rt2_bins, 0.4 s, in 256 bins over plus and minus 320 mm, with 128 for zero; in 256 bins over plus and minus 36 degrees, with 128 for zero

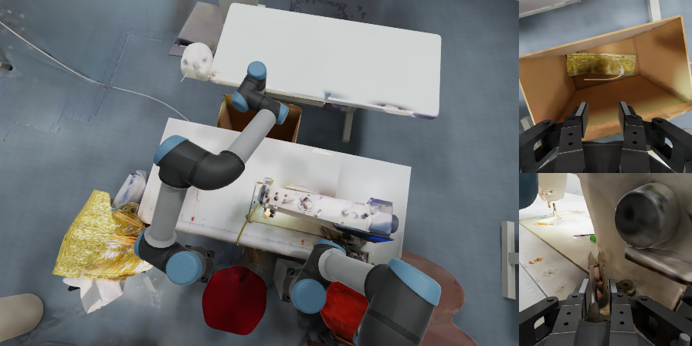R 195 -364 29, 65 67 -35, 72 -70 -1, 19. L 778 123 37, 0 0 -100, 23 97 0, 34. Camera 145 -20 1250, 24 5 -97, 21 -98 0

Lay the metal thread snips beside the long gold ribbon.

0 124 130 141 109 175 132 255 128 128 128 128 128 128 153
